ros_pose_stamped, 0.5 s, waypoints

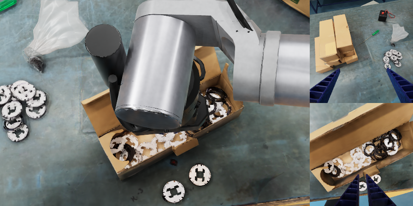R 317 -189 85, 14 -6 -99, -4 -100 5, 16. L 340 324 262, 77 -21 -60, -25 -97 1, 103. Camera 103 -147 727, 38 -4 -92, -13 -99 -1
right_pose: {position: {x: 0.3174, y: -0.1893, z: 0.0852}, orientation: {x: 0.997, y: -0.017, z: 0.073, w: 0.026}}
right_gripper: {position: 0.0164}
left_pose: {position: {x: 0.3396, y: 0.3245, z: 0.2621}, orientation: {x: 0.888, y: -0.112, z: 0.442, w: 0.062}}
left_gripper: {position: 0.1034}

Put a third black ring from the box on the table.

right_pose: {position: {x: 0.3584, y: -0.2028, z: 0.0423}, orientation: {x: 0.996, y: -0.038, z: 0.074, w: 0.028}}
right_gripper: {position: 0.0156}
